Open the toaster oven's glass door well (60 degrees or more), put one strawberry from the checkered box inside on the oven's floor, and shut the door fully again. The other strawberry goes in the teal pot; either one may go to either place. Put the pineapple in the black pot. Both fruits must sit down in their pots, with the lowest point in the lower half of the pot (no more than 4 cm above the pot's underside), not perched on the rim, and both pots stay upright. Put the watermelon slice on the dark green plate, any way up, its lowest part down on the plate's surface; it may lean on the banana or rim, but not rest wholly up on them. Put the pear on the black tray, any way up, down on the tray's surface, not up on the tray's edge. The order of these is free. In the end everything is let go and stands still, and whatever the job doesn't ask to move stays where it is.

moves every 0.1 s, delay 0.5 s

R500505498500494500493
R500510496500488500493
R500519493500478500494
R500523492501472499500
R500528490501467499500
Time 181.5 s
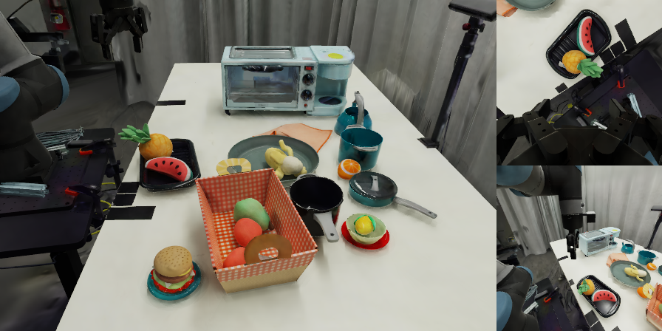C532 R424563471496600500447498415085

R500529490501466499500
R500530490500466500500
R500530490500465500500
R500531489500465500500
R499531489501465500500
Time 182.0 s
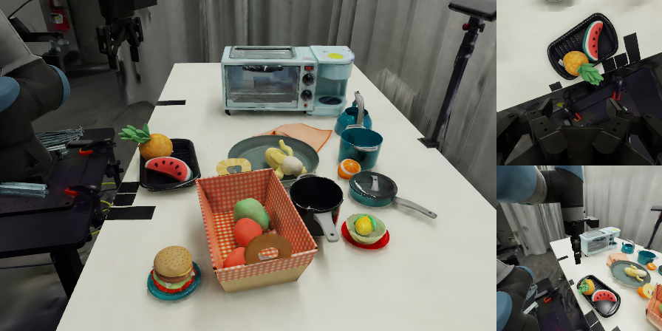C532 R424569469497600500473499404078

R499530490501468500500
R499528491501469500500
R499523494500476500500
R499518495500482501500
R498511498500491501500
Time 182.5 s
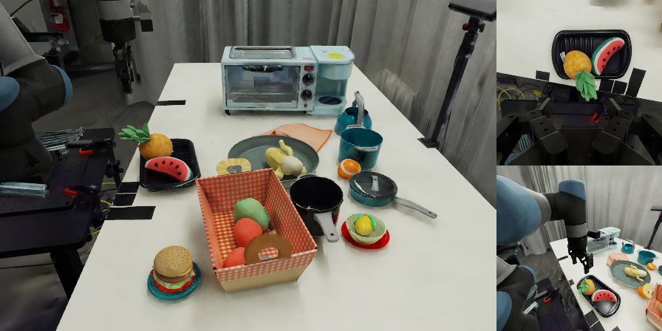C532 R425582464499600499527499404078

R498506499501496501500
R498503501
R498503500
R498502500
R498502500
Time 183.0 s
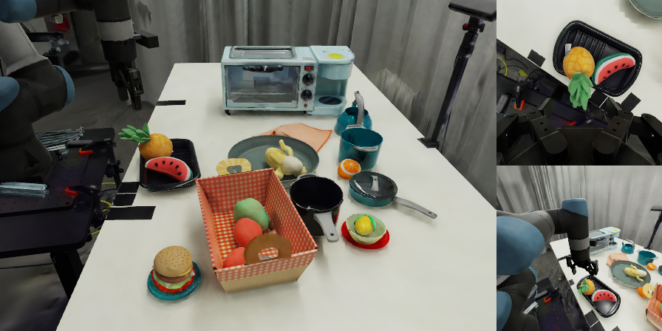C532 R426591461500600499562499422078

R499501501
hold
hold
R500515499
R500530499
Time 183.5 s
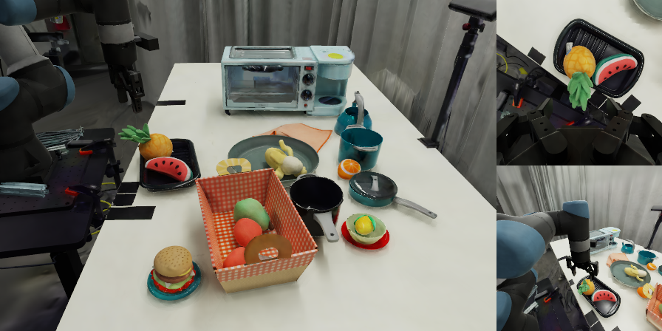C532 R425592461500600500564500423078

R500542499500499500500
R500542499
R500538499
R500533499
R500520500
R500509500
R500501500500500501460
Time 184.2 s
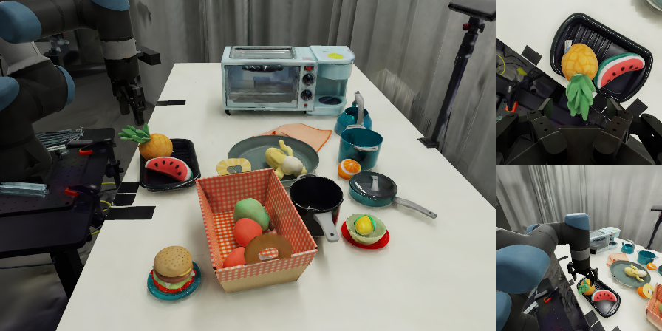C532 R425602461500600500564500423078

R499501500500500501460
R500501500500500500460
R500500500500500500460
R501500500500500500460
R500500500500500500462
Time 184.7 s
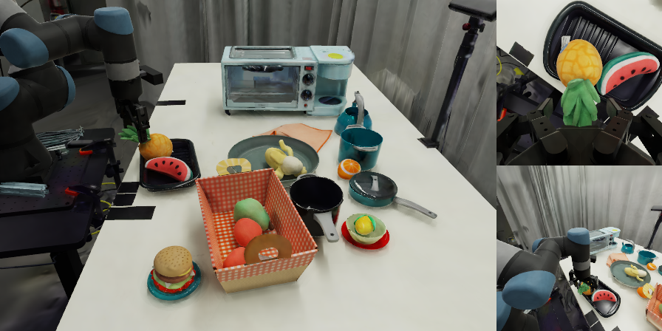C532 R425612460500600500564500423076

R500500500500500500464
R500500500500500500464
R500500500500500500464
hold
R500487500
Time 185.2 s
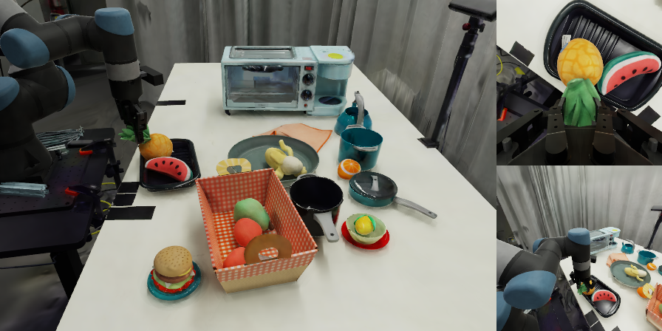C532 R425612460499600500564500423036

R501473500
R507452496499498500490
R513441492498496500490
R524434486497493500490
R530435483497491500490
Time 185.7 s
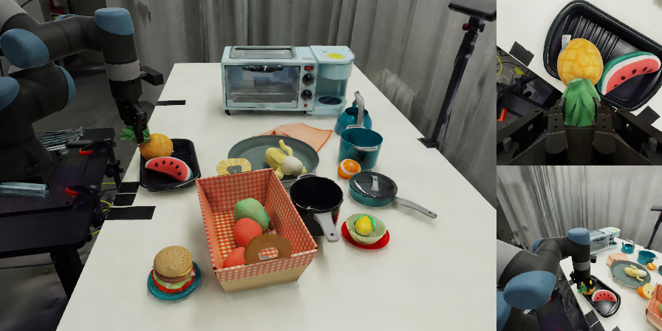C532 R425612460499600500564500423035

R540443477496488501490
R546450473495487502490
R555468468494484502490
R559480465493483502490
R563493463493481502490
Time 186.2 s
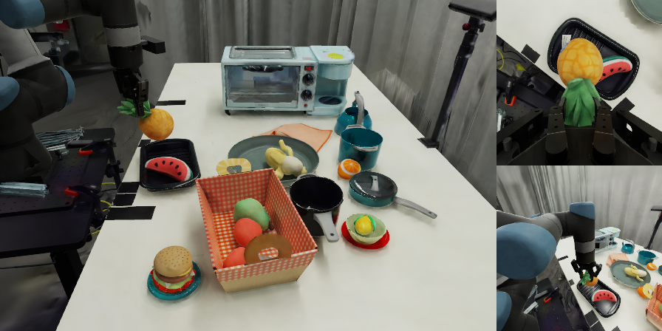C532 R430590457499600498568499427035

R564496463493482502490
R565500463493481502490
R564500463493481502490
R564500463493481502490
R564500463493482502490
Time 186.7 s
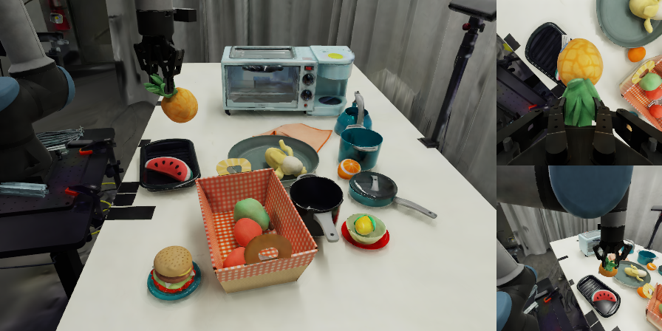C532 R453573444498599489583496445035

R565500463493482502490
R565500462493481502490
R565500463493481502490
R565500462493481502490
R565500462493482502490
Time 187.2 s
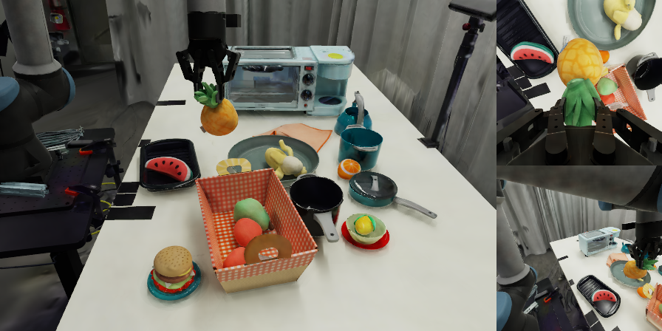C532 R482573427499597478596494472035

R565500462493482502490
R561508465493483502490
R557514466493484502490
R541521475495488502490
R529522482497492501490
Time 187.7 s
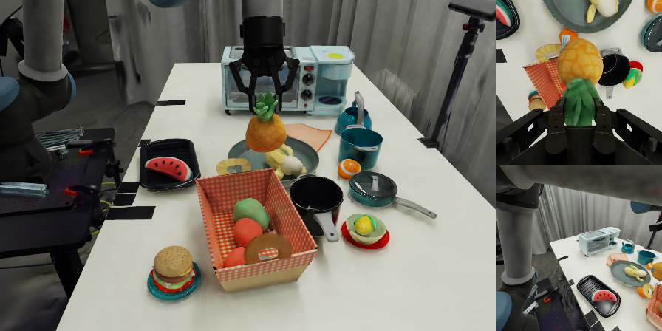C532 R511573411504595468600496501035

R512516492499496500490
R506507495
hold
hold
hold
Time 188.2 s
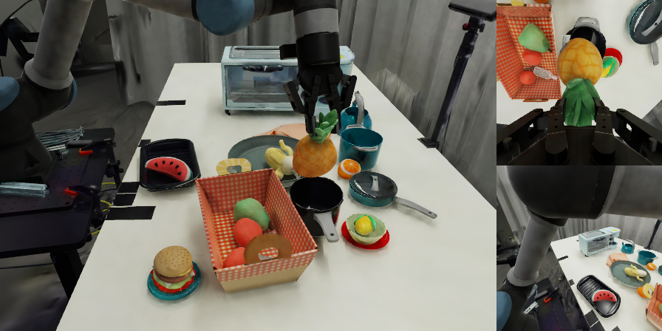C532 R535577397510591461597500525035

hold
R500515501
R501529502
R501545503500501501490
R501549504
R500545504
R500537503
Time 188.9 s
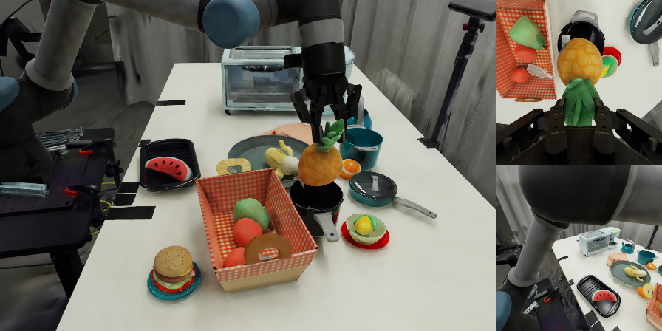C532 R537580395512591460596500528035

R500529502
R499528502
R499518502
R499510501
R500504501500500500535
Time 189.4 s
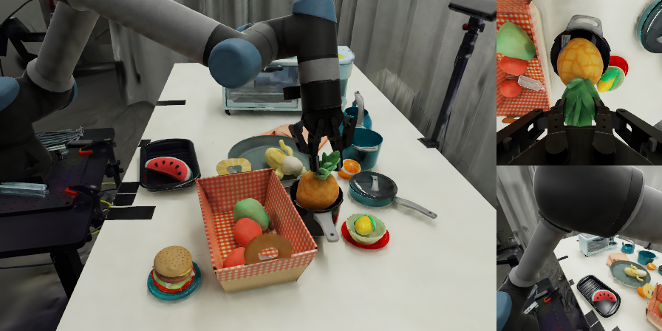C532 R537598396511591460596500527035

R500504501500500500535
R499504502501500500535
R499502501501500501526
R499502501500500500513
hold
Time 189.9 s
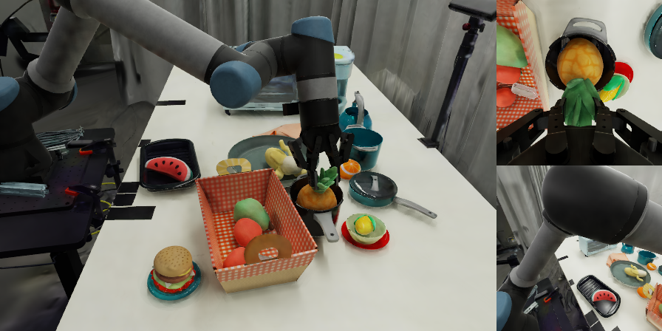C532 R537605396511591460596500527035

hold
R501498500
R501498500
R501498500
hold
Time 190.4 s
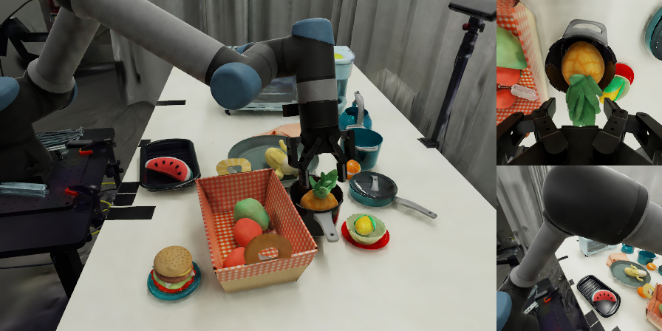C532 R537606397511591461596500527070

hold
R499488505
R498476510
R490460514502502500500
R484451515504504500500
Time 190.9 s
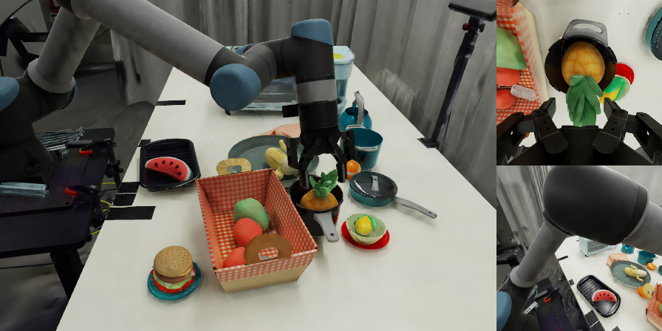C532 R537606397511591460596500527070

R465463501510513500500
R451482486515520500500
R441502472519525500500
R442508470519525499500
R446512470518523499500
R449512472517522500500
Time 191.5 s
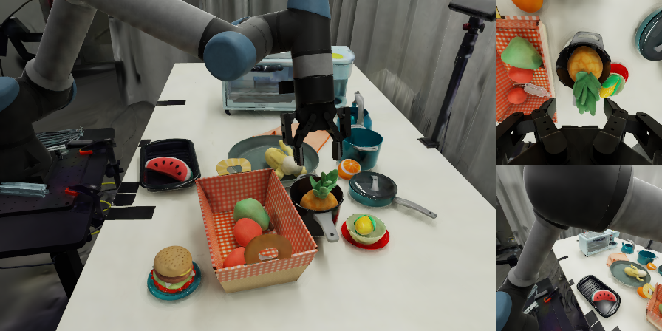C532 R533594401509593463597500523070

R461508478513516500500
R469506483510513500500
R484502491505506500500
R492501496502503500500
hold
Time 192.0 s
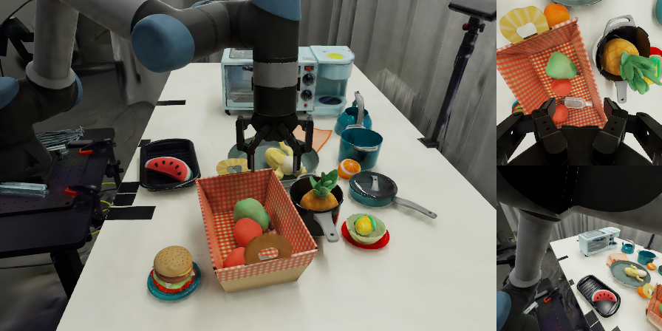C532 R509595390501599489599498487070

hold
hold
hold
R499512500
R498525501
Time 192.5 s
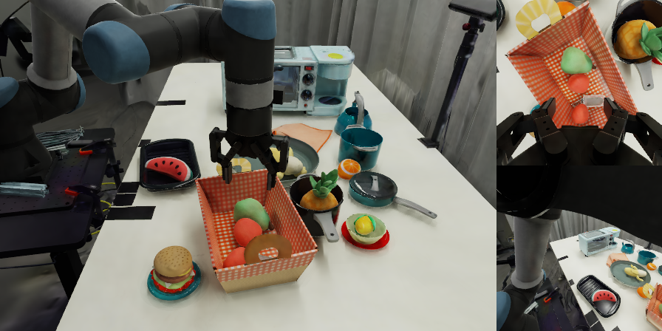C532 R499597385500600500596500473070

R498545501
R499556501
R500555500
R499546500
R499536500
R499533500
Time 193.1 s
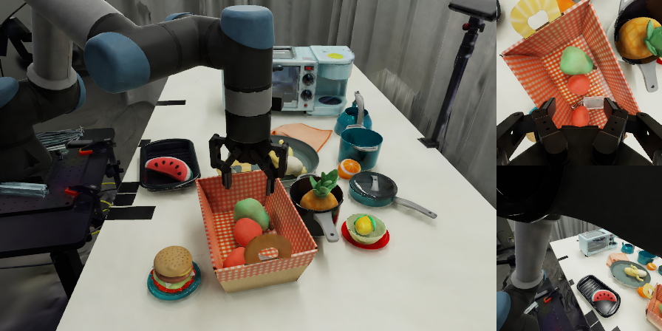C532 R499602385500600499596500473070

R499521500
R499512501
R499504501
R499504500
R499504500501500501460
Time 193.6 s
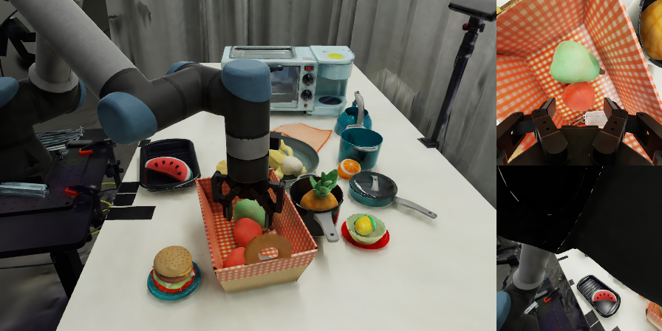C532 R499621385500600499596499473070

R499504500501500500460
R500503500501500500460
R500501500500500500460
R500500500500500500460
R500500500500500500460
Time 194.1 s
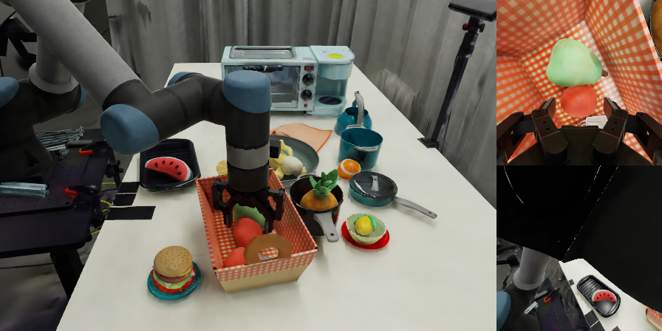C532 R499625385500600499596500473068

R501500500500500500460
R501486500
R500472500
R500450499
R501437499
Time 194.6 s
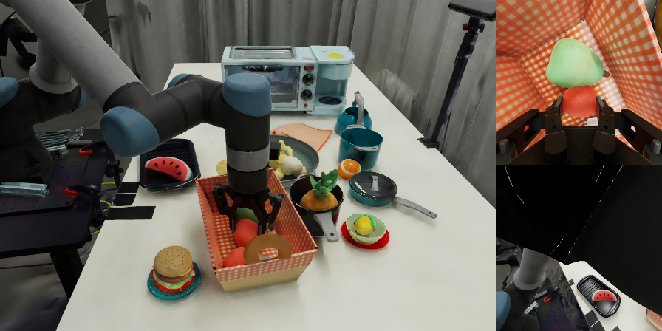C532 R499626385500600500596500473043

R506427504500502499490
R511426509500504498490
R528446527501512497490
R542467541501519496490
R552488554502524496490
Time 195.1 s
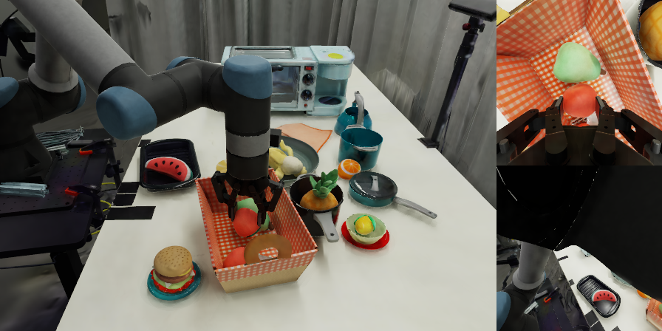C532 R498616385499600501596501473043

R553494555503524496490
R554498555503524496490
R554499554503524496490
R554500554503524496490
R554500555503524496490
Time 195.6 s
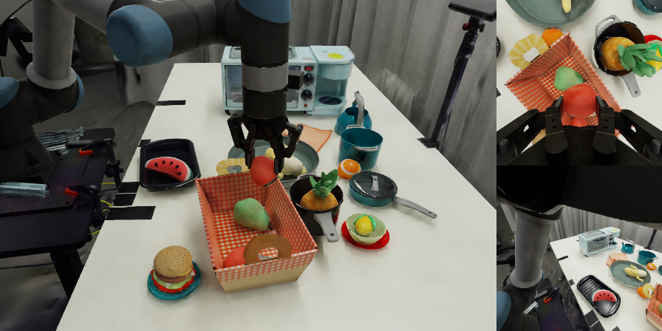C532 R509593395502600502591499458043

R554500555503524496490
R554500555503524496490
R554501555503524495490
R554501556503524496490
R554501555503524496490
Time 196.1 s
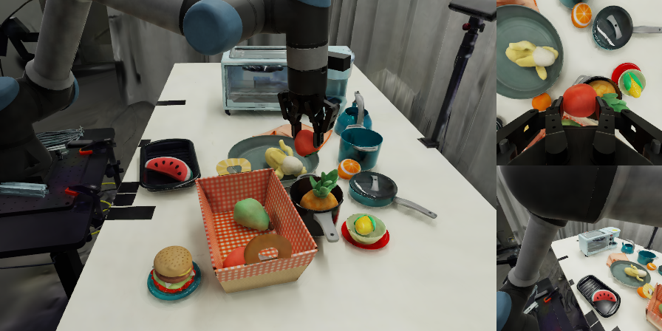C532 R533592419510599504568496427043

R554503555503524496490
R549513550503523496490
R545524546503521497490
R532529533502515498490
R523528524501510498490
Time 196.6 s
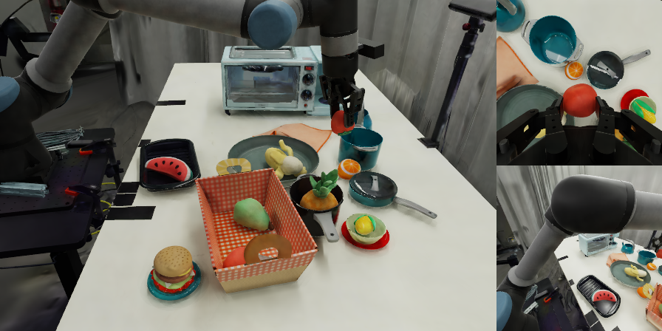C532 R557592444518598503536497407043

R509517511500504499490
R505508506
hold
hold
hold
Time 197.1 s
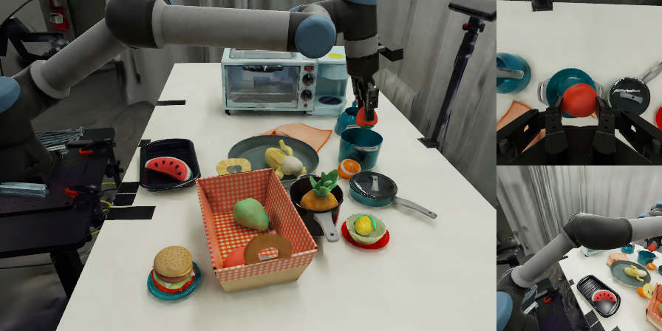C532 R576599463523597501505500400043

hold
R501511503500500501490
R502522505500500502490
R503532507500499503490
R503534507500499503490
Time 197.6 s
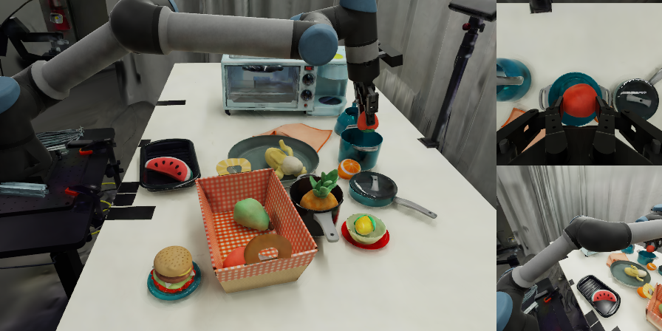C532 R578602465524597500503500400043

R502533504
R501530502
R500526500
R500525500
R500516500
R500508500
